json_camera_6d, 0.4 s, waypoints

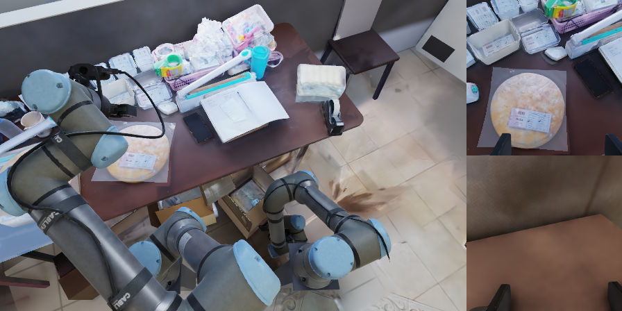R 191 420 1693, -52 24 82, -70 43 -57, 88. L -337 -119 778, -3 -4 100, 100 -2 3, 87. Camera 1074, 0 -47 -88
{"right": {"position": [0.191, 0.420, 1.693], "rotation": [0.486, 0.872, 0.053, -0.704, 0.426, -0.568], "gripper": 0.088}, "left": {"position": [-0.337, -0.119, 0.778], "rotation": [-0.015, -0.999, -0.041, 1.000, -0.016, 0.026], "gripper": 0.087}}

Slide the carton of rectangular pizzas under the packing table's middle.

{"right": {"position": [0.176, 0.410, 1.695], "rotation": [0.470, 0.881, 0.050, -0.724, 0.417, -0.549], "gripper": 0.088}, "left": {"position": [-0.337, -0.119, 0.778], "rotation": [-0.016, -0.999, -0.041, 1.000, -0.017, 0.026], "gripper": 0.087}}
